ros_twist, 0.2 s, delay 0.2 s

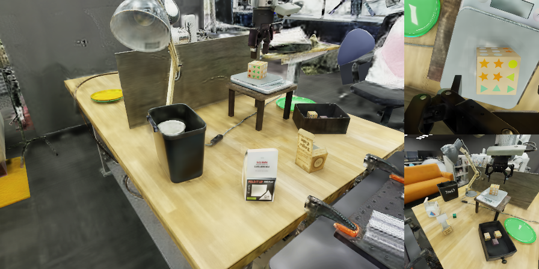R 676 -192 253, 0 0 -100, -27 96 0, 88. Camera 18 564 476, 70 -51 -49, -60 -80 -2

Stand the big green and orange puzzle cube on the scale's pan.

twist: {linear: {x: -0.033, y: -0.001, z: 0.016}, angular: {x: 0.00, y: 0.00, z: 0.00}}
gripper: {position: 0.088}
